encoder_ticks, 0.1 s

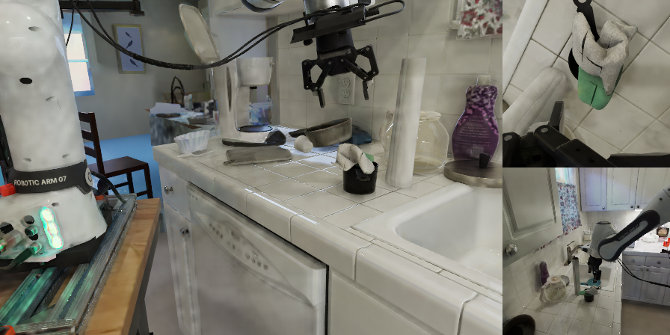R joints 17 0 -10 -132 -1 146 -49, 565 67 196, 22 1 -98, -83 53 -18, 88. Camera 264 -629 282, 13 95 -28, 99 -15 -4
2242,2053,1932,542,2037,3711,1490,88

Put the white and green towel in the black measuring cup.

2249,2049,1926,539,2016,3702,1515,88
